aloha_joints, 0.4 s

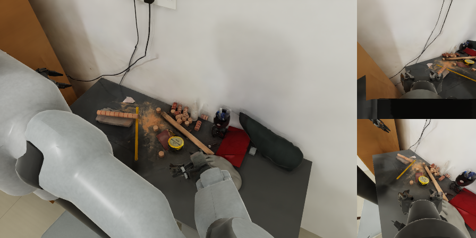R joints -18 -5 -65 110 41 11 -22, 316 -265 85, 35 62 -70, 91 -41 8, 89. L joints 116 -69 -73 -136 -23 34 32, 296 338 206, 78 -20 -60, -26 -97 -2, 89. Camera -48 -505 898, 51 35 -79, 57 -82 0
[2.031, -1.204, -1.267, -2.376, -0.396, 0.599, 0.557, 1.00, -0.313, -0.079, -1.132, 1.923, 0.720, 0.194, -0.378, 1.00]

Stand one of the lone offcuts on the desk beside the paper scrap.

[2.031, -1.204, -1.267, -2.376, -0.396, 0.599, 0.557, 1.00, -0.493, 0.098, -1.015, 1.838, 0.729, 0.276, -0.396, 1.00]
